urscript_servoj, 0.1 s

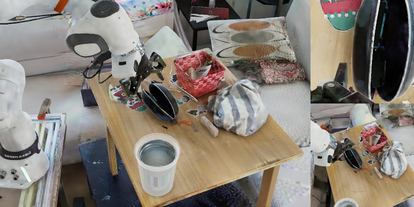R joints 0 -34 0 -155 16 140 51, 435 37 100, 33 19 -93, 80 47 38, 88. Camera 376 -894 867, 6 74 -66, 100 -9 -1
servoj([0.0068, -0.5860, 0.0079, -2.7134, 0.2788, 2.4495, 0.8853])
rq_move(0)

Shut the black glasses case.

servoj([-0.0101, -0.5150, 0.0574, -2.6996, 0.2682, 2.4931, 0.9625])
rq_move(1)
